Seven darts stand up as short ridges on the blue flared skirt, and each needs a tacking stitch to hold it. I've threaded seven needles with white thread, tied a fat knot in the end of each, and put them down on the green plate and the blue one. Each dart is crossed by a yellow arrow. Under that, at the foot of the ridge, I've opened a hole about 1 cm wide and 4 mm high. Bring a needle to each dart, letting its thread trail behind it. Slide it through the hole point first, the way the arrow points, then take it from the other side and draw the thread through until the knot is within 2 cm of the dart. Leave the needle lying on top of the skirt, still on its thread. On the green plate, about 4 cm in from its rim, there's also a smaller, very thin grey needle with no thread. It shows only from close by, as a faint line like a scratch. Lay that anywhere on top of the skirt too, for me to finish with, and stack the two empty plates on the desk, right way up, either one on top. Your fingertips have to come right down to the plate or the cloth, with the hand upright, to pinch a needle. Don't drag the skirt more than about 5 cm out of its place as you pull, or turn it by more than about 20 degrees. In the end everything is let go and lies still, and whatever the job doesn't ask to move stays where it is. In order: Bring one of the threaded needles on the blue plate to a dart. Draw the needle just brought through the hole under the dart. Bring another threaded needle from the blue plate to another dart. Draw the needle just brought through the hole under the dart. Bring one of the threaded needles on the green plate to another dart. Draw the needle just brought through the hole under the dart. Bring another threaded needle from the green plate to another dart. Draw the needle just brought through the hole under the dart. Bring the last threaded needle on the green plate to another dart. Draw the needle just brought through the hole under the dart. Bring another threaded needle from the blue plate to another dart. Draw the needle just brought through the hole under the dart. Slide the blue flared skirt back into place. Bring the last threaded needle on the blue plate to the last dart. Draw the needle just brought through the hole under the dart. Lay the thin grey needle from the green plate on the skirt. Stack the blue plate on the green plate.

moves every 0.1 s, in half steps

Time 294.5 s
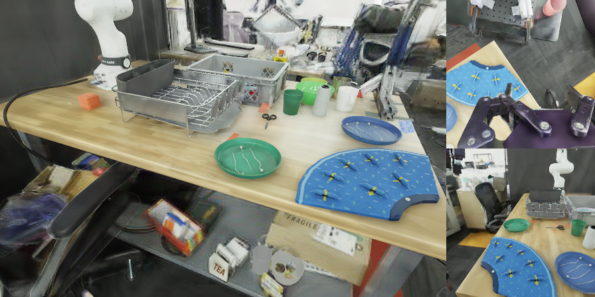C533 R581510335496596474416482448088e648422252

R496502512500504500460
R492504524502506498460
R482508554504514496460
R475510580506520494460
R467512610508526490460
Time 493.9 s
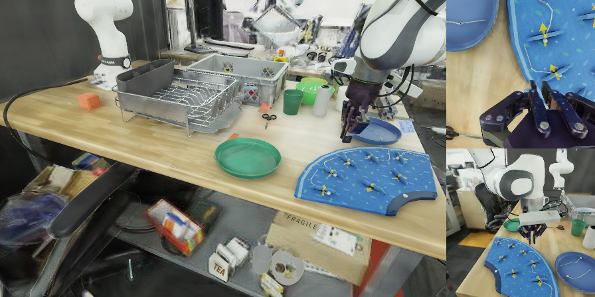C533 R590588403499600501481501402016e621444321

R589520617496640498500
R585524619496638498500
R579526615496628496500
R575526611496622496500
R565528600496606496500
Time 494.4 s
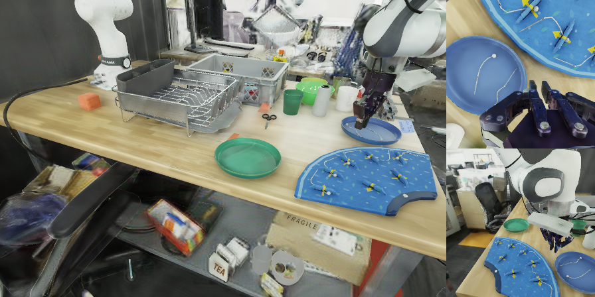C533 R608588421498600501414499450016e622450327

R557530592498596496500
R543534576498576496500
R530538564498560496500
R516542546496538496500
R506544532496522494500
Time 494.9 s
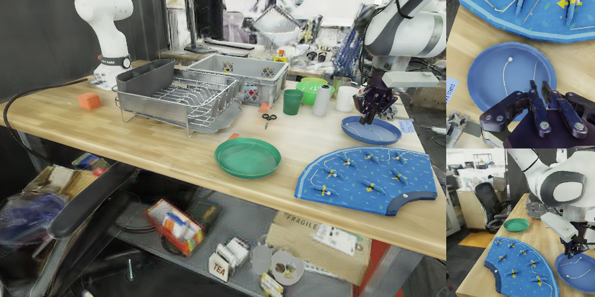C533 R617590431498600501401498490016e621457332

R500542522496512494500
R498538518498506494500
R498530516498504496500
R498524514
R500520514
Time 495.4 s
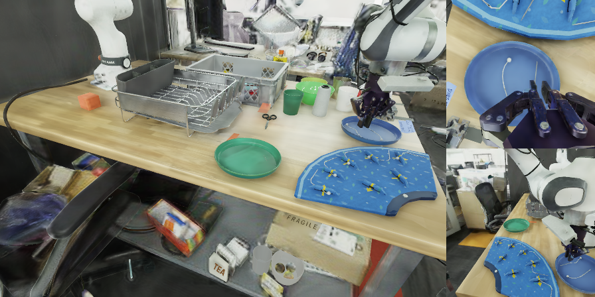C533 R616593431498600500400498493016e621460334

R500520514
R500520514
R500520514
R500518512
R500514508
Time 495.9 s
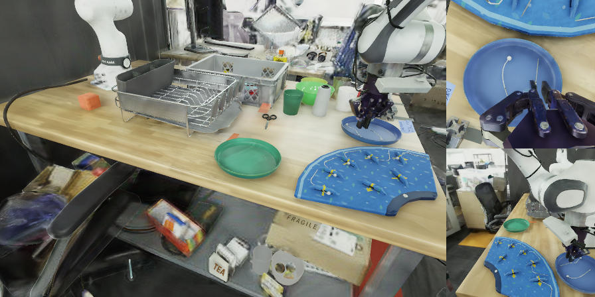C533 R616595433499600500400499494016e620461335

R500508504
hold
hold
R502494498
R500494498
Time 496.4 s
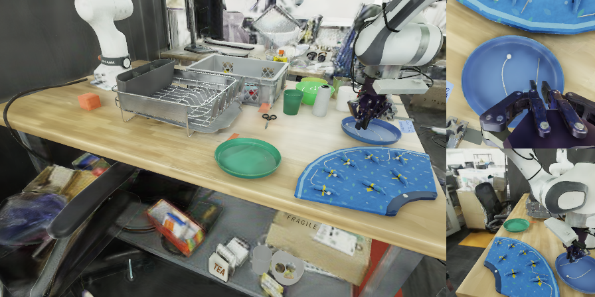C533 R616596434500600500400500494016e619463336

R500496496
R500496496
R500496496
R500496496
R500496496
R500496496
R500496496
R500496496
R500496496
R500498496
R500498496
R500500496
R500500494
R500500496
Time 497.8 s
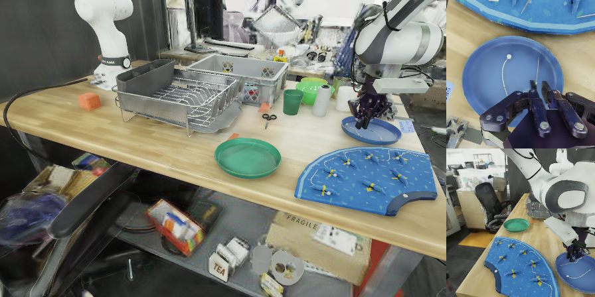C533 R616596433500600500400500494016e619463336

hold
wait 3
R500504502
R502506502
R502512502
R502516502
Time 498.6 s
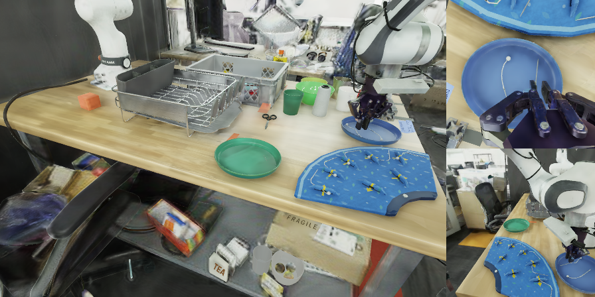C533 R616596432500600499400499494016e619462335

R502522504
R502526506
R502528510
R502532512502502498500
R502534514
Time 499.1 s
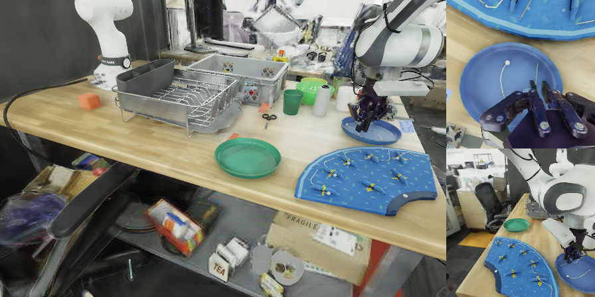C533 R616597431499600498400499494016e619463336

R502534516
R502530518
R500528520
R500524522
R500520522
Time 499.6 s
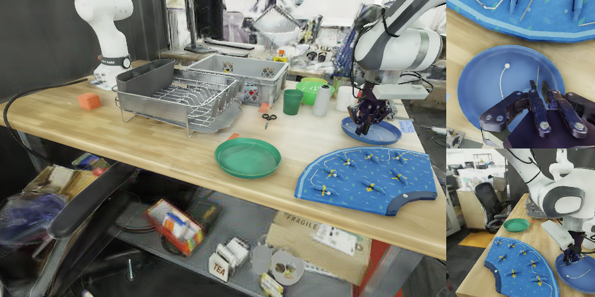C533 R616600430500600497400500494016e619464336

R500520522
R500518522
R500518522
R500518520
R500514516
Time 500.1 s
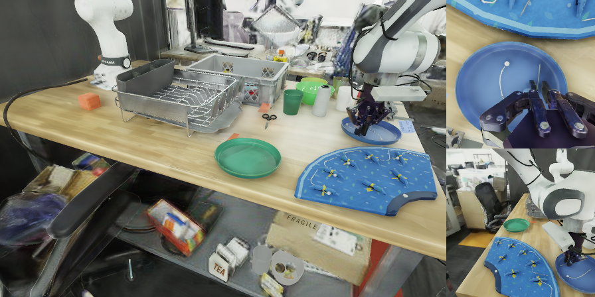C533 R616601431500600499400500494016e619465337

R500508512
R500502508
R502504502
R502502498
R502502496
